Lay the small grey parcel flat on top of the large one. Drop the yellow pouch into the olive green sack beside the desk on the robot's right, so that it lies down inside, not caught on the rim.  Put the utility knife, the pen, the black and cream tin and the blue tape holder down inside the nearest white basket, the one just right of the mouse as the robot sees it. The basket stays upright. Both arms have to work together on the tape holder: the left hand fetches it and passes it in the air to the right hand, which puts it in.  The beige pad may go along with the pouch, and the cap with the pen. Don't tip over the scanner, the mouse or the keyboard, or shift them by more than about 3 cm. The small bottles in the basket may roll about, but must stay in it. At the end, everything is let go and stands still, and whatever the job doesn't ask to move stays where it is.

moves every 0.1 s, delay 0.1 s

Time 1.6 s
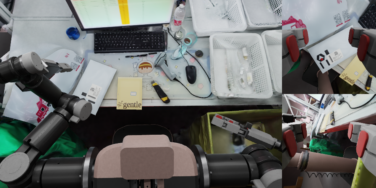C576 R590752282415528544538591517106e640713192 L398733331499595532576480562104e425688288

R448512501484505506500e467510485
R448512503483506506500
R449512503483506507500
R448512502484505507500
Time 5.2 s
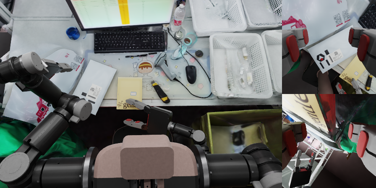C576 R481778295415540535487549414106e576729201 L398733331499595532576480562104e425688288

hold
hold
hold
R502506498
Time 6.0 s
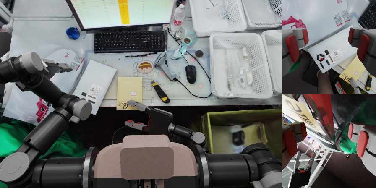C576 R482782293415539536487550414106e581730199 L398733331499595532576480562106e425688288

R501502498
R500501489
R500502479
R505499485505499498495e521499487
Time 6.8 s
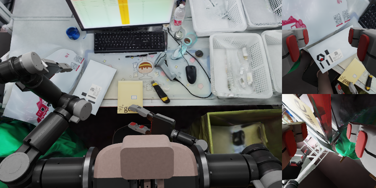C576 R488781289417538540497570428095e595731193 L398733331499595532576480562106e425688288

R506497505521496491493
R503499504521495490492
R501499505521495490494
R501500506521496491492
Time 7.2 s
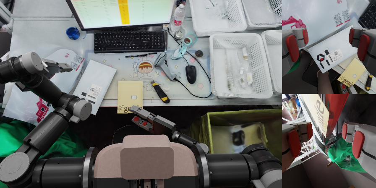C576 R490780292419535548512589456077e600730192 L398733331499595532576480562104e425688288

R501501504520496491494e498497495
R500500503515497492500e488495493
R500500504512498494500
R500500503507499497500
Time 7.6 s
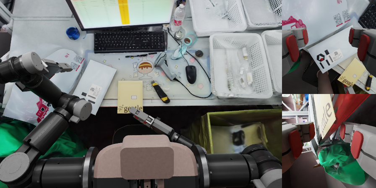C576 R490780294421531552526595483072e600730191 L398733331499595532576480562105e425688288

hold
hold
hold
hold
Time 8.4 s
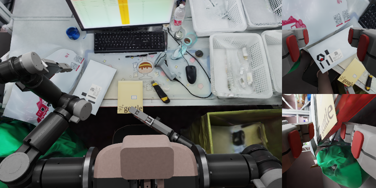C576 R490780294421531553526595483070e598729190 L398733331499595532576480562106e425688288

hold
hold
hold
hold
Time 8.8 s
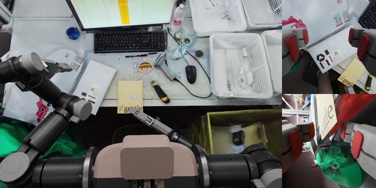C576 R490780294421531553526595483071e598729190 L398733331499595532576480562104e425688288

hold
hold
hold
hold
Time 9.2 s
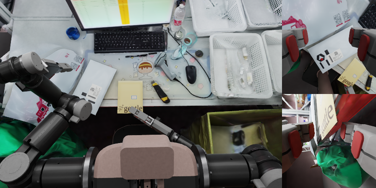C576 R490780294421531553526595483070e598729190 L398733331499595532576480562104e425688288

hold
hold
hold
hold
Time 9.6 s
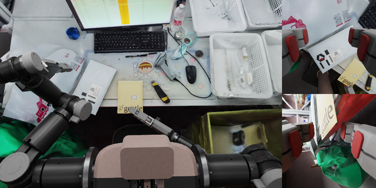C576 R490780294421531553526595483070e598729190 L398733331499595532576480562106e425688288

hold
hold
hold
hold
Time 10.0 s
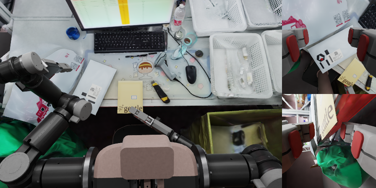C576 R490780294421531553526595483071e598729190 L398733331499595532576480562106e425688288

hold
hold
hold
hold
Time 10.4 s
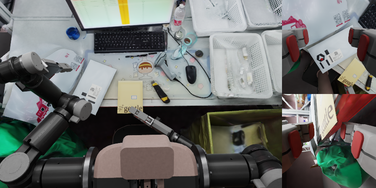C576 R490780294421531553526595483070e598729190 L398733331499595532576480562106e425688288

hold
hold
hold
hold
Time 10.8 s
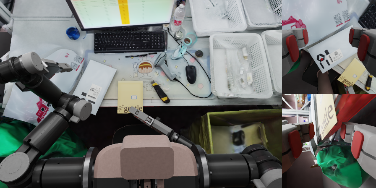C576 R490780294421531553526595483070e598729190 L398733331499595532576480562105e425688288

hold
hold
hold
hold
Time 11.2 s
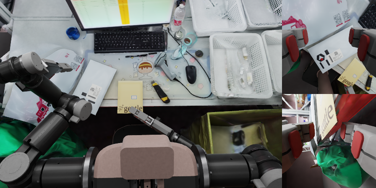C576 R490780294421531553526595483071e598729190 L398733331499595532576480562105e425688288

hold
hold
hold
hold
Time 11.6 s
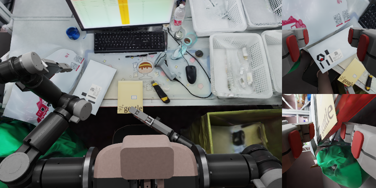C576 R490780294421531553526595483070e598729190 L398733331499595532576480562106e425688288

hold
hold
R500500500500500500480
R500500501500500500480
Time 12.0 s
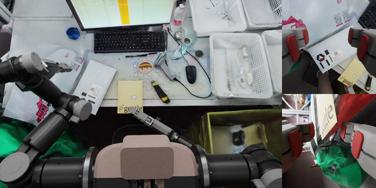C576 R490780294421531553526595483050e598729190 L398733331499595532576480562106e425688288

R500500502500500500481
R500500502500500500486
R500500501500500500487
R500499501500500500478
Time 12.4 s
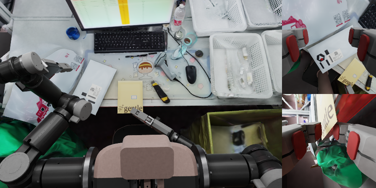C576 R490780294421530553525595483014e598729190 L398733331499595532576480562104e425688288

hold
R500500500500500500505
hold
hold
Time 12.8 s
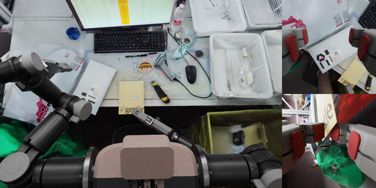C576 R490780294421531553525595483008e598729190 L398733331499595532576480562104e425688288

hold
hold
hold
hold
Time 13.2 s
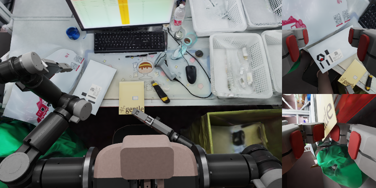C576 R490780294421531553525595483010e598729190 L398733331499595532576480562106e425688288

hold
hold
hold
hold
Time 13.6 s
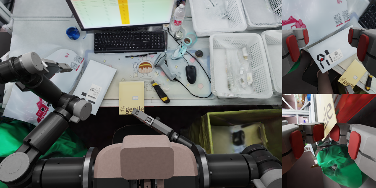C576 R490780294421531553525595483010e598729190 L398733331499595532576480562106e425688288

hold
hold
hold
hold
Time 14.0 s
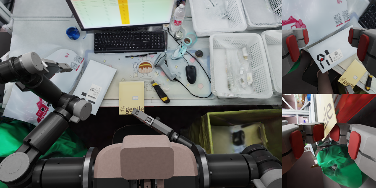C576 R490780294421531553525595483010e598729190 L398733331499595532576480562106e425688288

hold
hold
hold
hold
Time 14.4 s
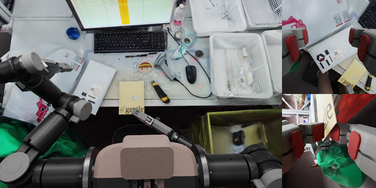C576 R490780294421531553525595483010e598729190 L398733331499595532576480562104e425688288

hold
hold
hold
hold
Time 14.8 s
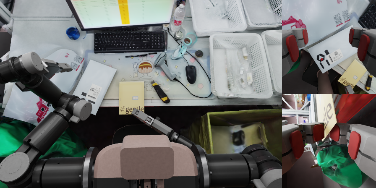C576 R490780294421531553525595483010e598729190 L398733331499595532576480562105e425688288

hold
hold
hold
hold
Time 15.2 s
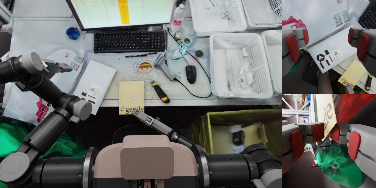C576 R490780294421531553525595483010e598729190 L398733331499595532576480562106e425688288

hold
hold
hold
hold
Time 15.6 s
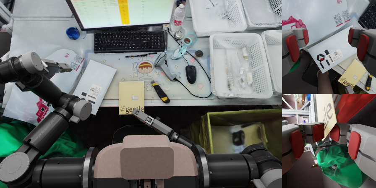C576 R490780294421531553525595483010e598729190 L398733331499595532576480562106e425688288

hold
hold
hold
hold
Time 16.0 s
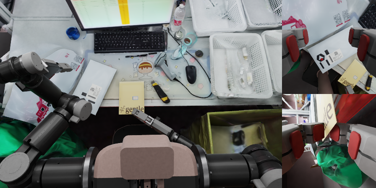C576 R490780294421531553525595483010e598729190 L398733331499595532576480562104e425688288

hold
hold
hold
hold
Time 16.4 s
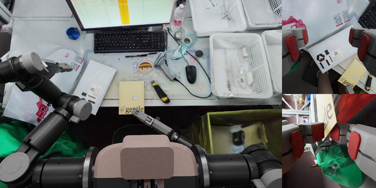C576 R490780294421531553525595483010e599729190 L398733331499595532576480562105e425688288

R501498500
R501496500
R503492499
R505487497
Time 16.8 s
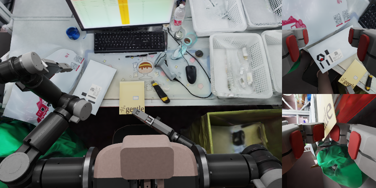C576 R491778295421531553525595482010e601729190 L398733331499595532576480562106e425688288

R507480496
R509475496
R506485498
R502496501
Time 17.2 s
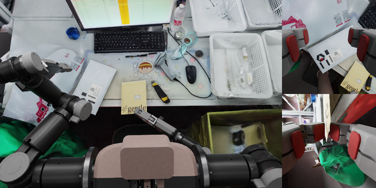C576 R494769294421530553525595483010e605729189 L398733331499595532576480562106e425688288

hold
hold
hold
hold
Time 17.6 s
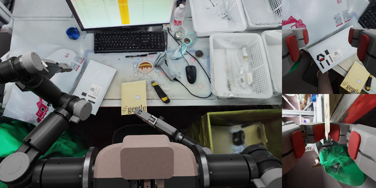C576 R494770294421530553525595483010e606729189 L398733331499595532576480562106e425688288

hold
R518489495499495499500
R536479489499490499500
R545478489500487497500
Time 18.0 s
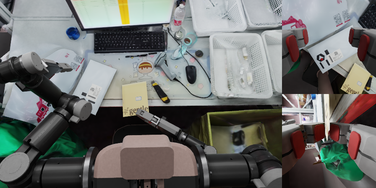C576 R501765291417532546527595483010e613728192 L398733331499595532576480562104e425688288

R549478491501486496500
R552481492503485494500e555495533
R554487493503484493500e552490536
R555489496503484494500
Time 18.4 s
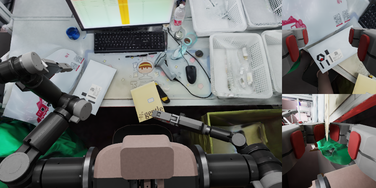C576 R523756287411536527535593492010e635726205 L398733331499595532576480562105e425688288

R556491497504484493500
R555489497504484493500
R556490497504484493500
R555490495503486494500
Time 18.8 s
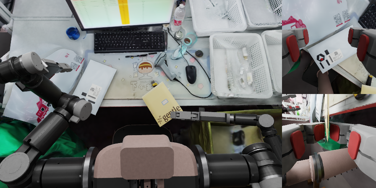C576 R546751285410543506543590508010e653717220 L398733331499595532576480562106e425688288

R555491494503488493500
R554492491503491493500
R554493488503493493500
R553494485503497494500
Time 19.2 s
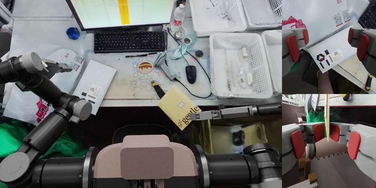C576 R570747282414551495550585520010e660708227 L398733331499595532576480562106e425688288

R551495481502500494500
R550496480503504493500
R549497477503507493500
R548499474503511493500
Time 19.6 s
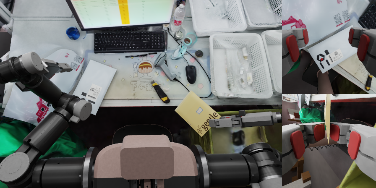C576 R592745273420560501559578521010e659705218 L398733331499595532576480562104e425688288

R547501471504513493500
R546501470504514493500
R545501469503514494500
R546501470503515494500
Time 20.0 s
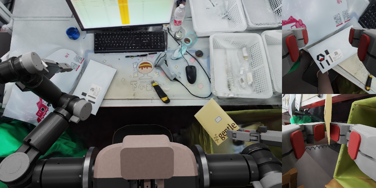C576 R615745259430568523571570512010e651706201 L398733331499595532576480562105e425688288

R545501470503515494500
R545502469503515494500
R546501469503515494500
R545501467502515494500
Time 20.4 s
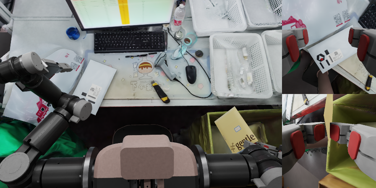C576 R635746246443572540578562499010e646702189 L398733331499595532576480562105e425688288

R546501468503515493500
R544501468503515494500e492487485
R544501468503515495500e496488490
R541500473503514495500
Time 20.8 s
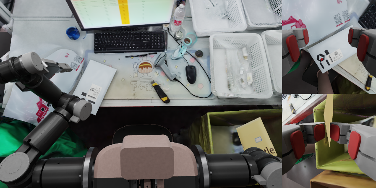C576 R655747233460574555582555485010e642695181 L398733331499595532576480562105e425688288

R536500475502512495500
R519501486501506497500
R503500497
R500500500500500500540
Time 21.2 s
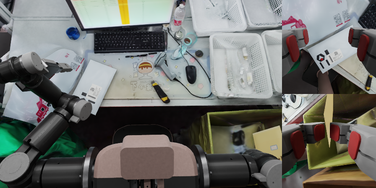C576 R663747228468574559582552478010e642691179 L398733331499595532576480562106e425688288

R500500500500500500540
R500500500500500500540
R500500500500500500540
R500500500500500500539
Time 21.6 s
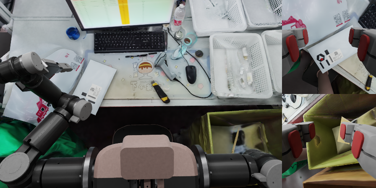C576 R663747228468574559582552478085e642691179 L398733331499595532576480562104e425688288

R500500499500500500522
R500500500500500500506
hold
hold
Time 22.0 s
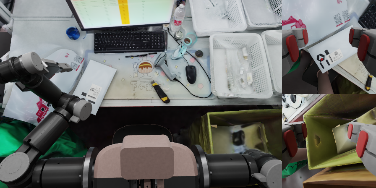C576 R663747228468574559582552478106e642691179 L398733331499595532576480562105e425688288

hold
hold
hold
hold
